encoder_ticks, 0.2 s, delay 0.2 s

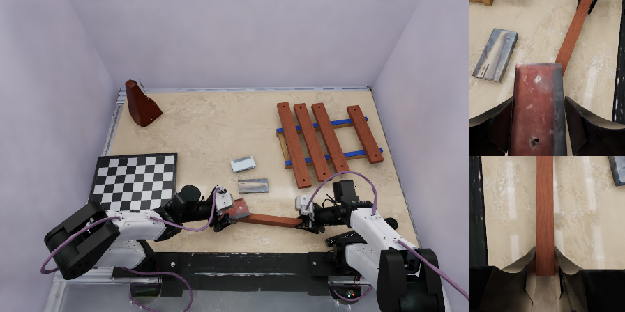R joints 1 57 13 -33 -54 -75, 128 -183 32, 11 81 -57, 99 -13 0, 20. L joints -49 74 12 37 23 13, 162 34 62, 26 -88 -41, -96 -27 -3, 63. Camera -159 -1 963, 51 2 -86, 0 -100 -3
2062,2691,2200,1667,1434,1197,20,1494,2895,2181,2464,2307,2195,63

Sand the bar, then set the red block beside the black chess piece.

2062,2691,2200,1667,1434,1197,0,1541,2744,2192,2215,2321,2216,22
